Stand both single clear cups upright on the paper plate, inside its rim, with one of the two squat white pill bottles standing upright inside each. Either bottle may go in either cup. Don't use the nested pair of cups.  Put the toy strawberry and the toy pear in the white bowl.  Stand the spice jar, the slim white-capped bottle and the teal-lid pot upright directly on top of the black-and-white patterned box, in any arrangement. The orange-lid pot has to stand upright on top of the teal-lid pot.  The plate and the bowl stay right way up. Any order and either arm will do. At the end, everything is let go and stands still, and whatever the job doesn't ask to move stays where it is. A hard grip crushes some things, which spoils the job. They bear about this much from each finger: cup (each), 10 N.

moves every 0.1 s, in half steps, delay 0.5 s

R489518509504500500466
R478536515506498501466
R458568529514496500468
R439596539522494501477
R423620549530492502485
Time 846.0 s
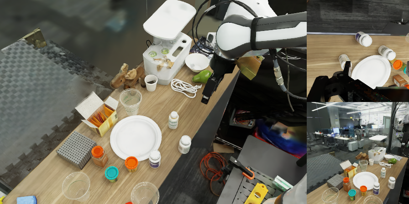C554 R544671381482596477452471417082e613558303

R417634554534490500494
R423634553534490500500
R429630554532490498500
R442614547527492497500
R450600544520494499500
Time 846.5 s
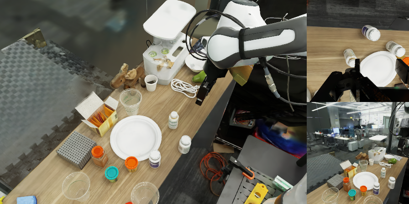C554 R537682386481597487453480414048e605559308

R461576537514496500500
R469556534508496501500
R480532528
R487514523
R492502519
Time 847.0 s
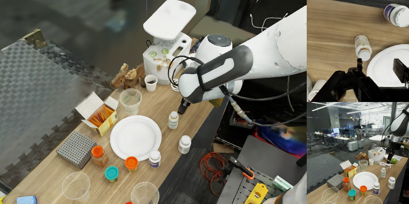C554 R525704393482598505457497410048e585563318

R492498515
R495498511
R495498509
R495500507
R497500506
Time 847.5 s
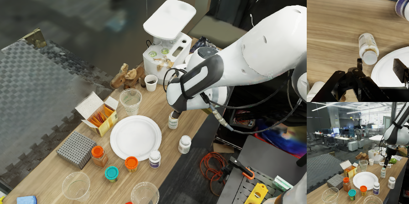C554 R522712396482598508458500409048e575567323

R498502504
hold
hold
hold
hold
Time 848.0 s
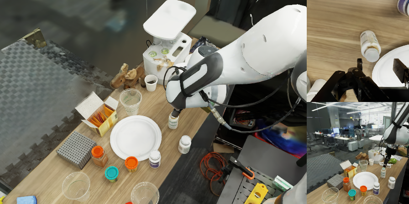C554 R521711397481598508458500409048e575567323

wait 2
R498520502
R493540505
R491556507
R489566511
R489558511
R491546511
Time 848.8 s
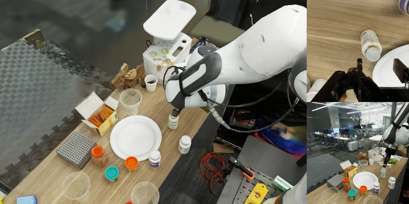C554 R521712397481598508458500409048e574568324

R493528509
R495512507
R495502505
R498498504
R498496504
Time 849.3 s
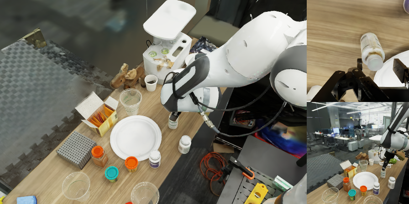C554 R520722398481598508458500409048e569572329

hold
hold
hold
hold
hold
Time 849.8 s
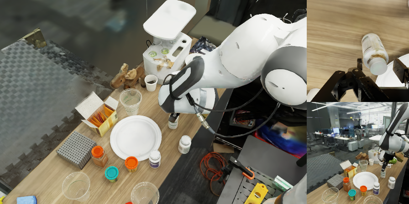C554 R519723399481598508458500409048e567574331

R500500498500500500460
R500500498500500500460
R500500498500500500460
R500500498500500500463
R500500498500500500471
R502502498500500500474
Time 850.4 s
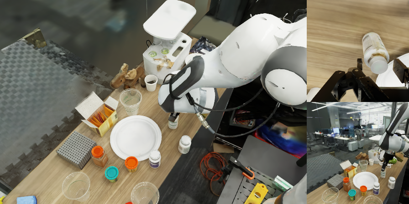C554 R519723399481598508458500409042e567574331

R502502498500500500474
R502500498500500500474
hold
hold
hold
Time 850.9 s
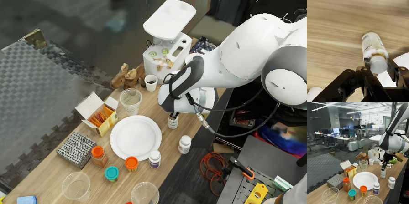C554 R519723399481598509458500409027e567574330

hold
R501478494
R499454490
R465426477
R430400465
R387396450
R360402440
R348418439
R348434445496504498490
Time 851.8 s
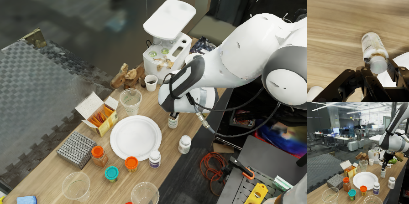C554 R518720400481598510459501409027e568573328

R349446451497504496490
R348452457497504494490
R347458463499504492490
R343460464499504492490
R341462466501504490490
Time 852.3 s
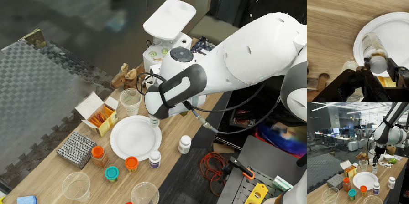C554 R490703387478597509460500409027e567569318

R339464466501504490490
R339464468503504490490
R337464467503504490490
R337466469505504491490
R335468467505504491490
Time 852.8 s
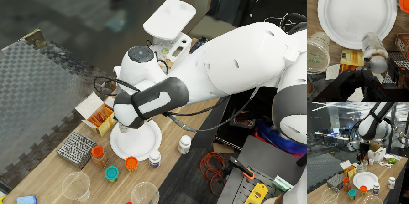C554 R461694376477597507460497408027e558573313

R340492470505506491490
R348514473505506493490
R377552483507504493490
R404580492507504493490
R437594502507504491490
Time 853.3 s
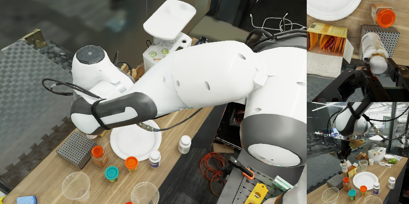C554 R435687367478597506460496408027e547582311

R459592507505504493490
R475574509505504495490
R481556510502504496490
R483536510504504499490
R483522508
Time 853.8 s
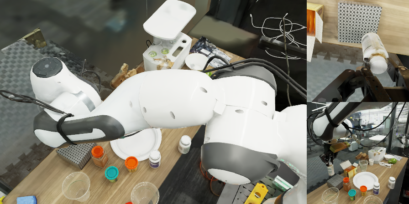C554 R414697361479598507460498408027e534598311

R483510506
R485502504
R487502504
R487502504
R488502502
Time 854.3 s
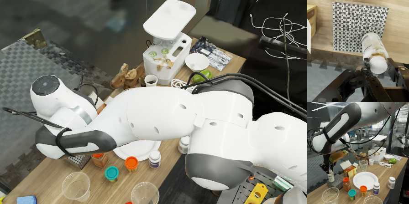C554 R413708361481598507460499408027e530607312

R488502502
R492502503
R496502503
R500502504
R502502502
R504502502
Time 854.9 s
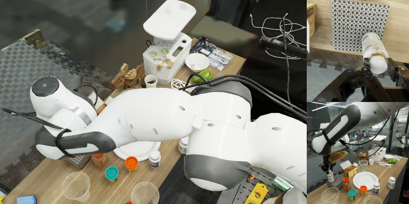C554 R412708361481598507459499409027e530608312

R506502501
R506502501
R508502501
R508502501
R506502501
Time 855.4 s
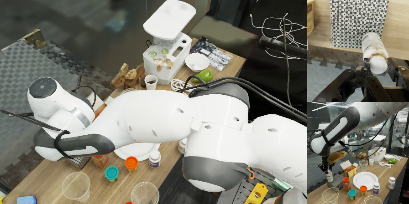C554 R410708362480598509458500409027e529609312

R506502501
R506502501
R506502501
R506502501
R506502501498500498514
R506502501498500498510
R504502500500500500510
hold
R496498498
R496498498
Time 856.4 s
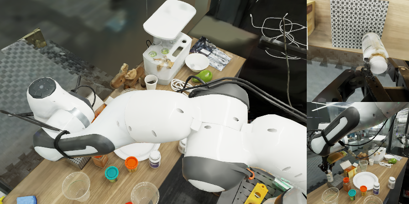C554 R410708362481598509458500409027e529610312

R496498498
R496498498
R496498498
R496498498
hold
R513476490
R527454481
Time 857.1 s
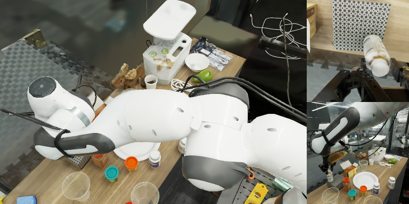C554 R411708362482598509458500409037e529609313

R574450471
R619450465
R656470463498500498527
R680488460496500498527
R674502461496500498525
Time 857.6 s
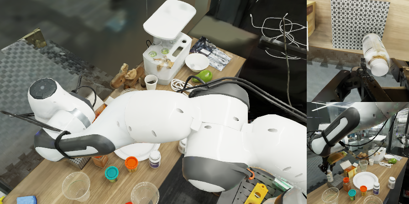C554 R411708362481598509458501409037e531606311

R658510463496498498517
R614516472498498500509
R573518481
R536508486
R511498489
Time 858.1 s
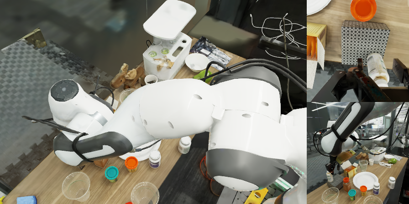C554 R435707357481598510457501410059e539590307

R497488492
R493482493
R493482495
R497488496
R499496496
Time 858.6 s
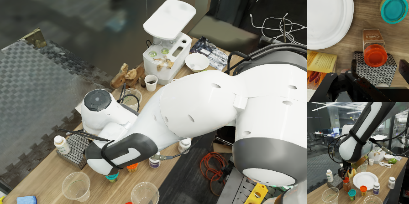C554 R448712355483598510457502410064e546582306

hold
R502506500
R502504502
R502504502
hold
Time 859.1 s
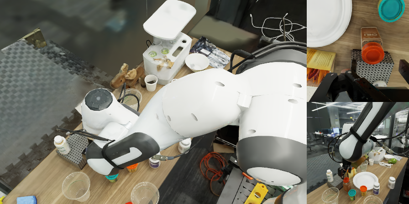C554 R447709354481598510458501409064e546581306

hold
hold
hold
hold
hold
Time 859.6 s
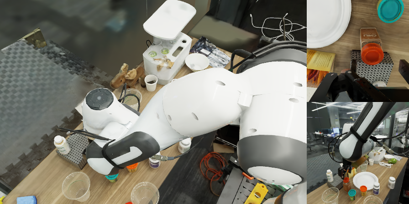C554 R447709354481598509458500409064e546581306

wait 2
R493522505
R491542509
R486558512
R480566516
R476558517
R474546515
R476528513
R477514509
R481506510
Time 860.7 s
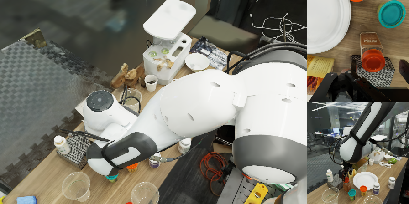C554 R448715354483598507458499409064e544584307

R483502508
R485502508
R485504508
R487504506
R491504505
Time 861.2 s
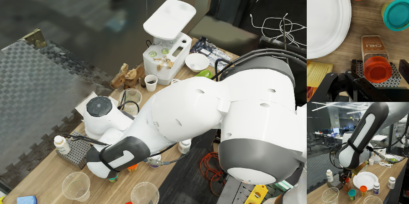C554 R447721355483598507458500409064e541588308

R496504503
hold
hold
hold
hold
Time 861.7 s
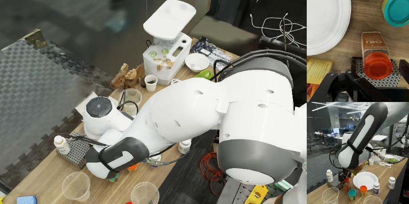C554 R445721356481598509458500409064e540588308

hold
R502498498498500498460
R502498498498500498460
R502498498498500498460
R502498498498500498460
R502500498498500498460
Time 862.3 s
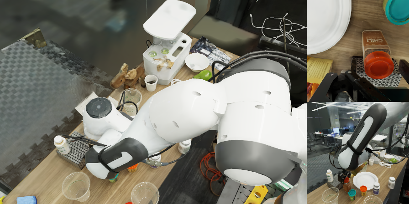C554 R445721356481598509458500409064e540589308

R504500499498500498460
R504500499498500498460
R502500498500500498460
hold
hold
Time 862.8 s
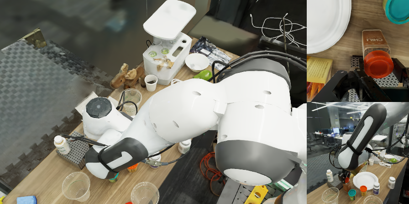C554 R444721356481598509458500409043e540589308

hold
hold
R511478493
R522454489
R523408491
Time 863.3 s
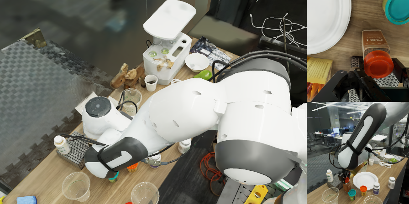C554 R445721356482598508458500409043e542587308

R525366493
R492354519
R458358543
R425404565
R399448584
R392492587
R388522589
R396546576
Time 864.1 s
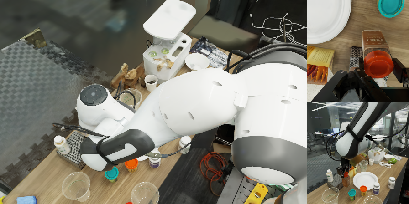C554 R442700357481598507459499409043e544584308

R403554564
R424556547
R441554533
R459542521
R470530514
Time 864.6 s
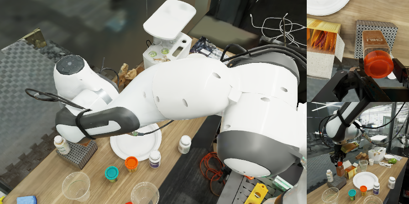C554 R428696369482598508458499409043e540590312

R477514509
R481504508499504506490
R485504506500504504490
R487504506
R487502506
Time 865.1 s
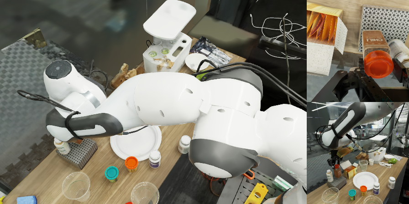C554 R421706374483598509459501409043e533603316

R487502506
R489504505
R492502503
R494502501
R496502501
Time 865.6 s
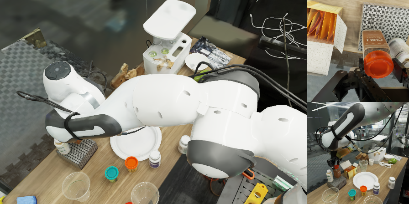C554 R420706374483598509459501409043e532605317

hold
hold
hold
hold
R500502500500500500514
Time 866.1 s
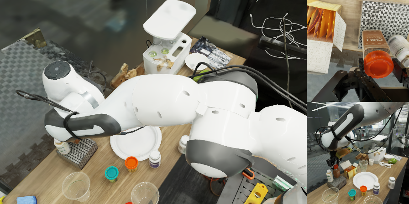C554 R418706375482598509458500409043e532605317

R500502500500500500509
R500502500500500500509
hold
hold
R500494502
R500494500
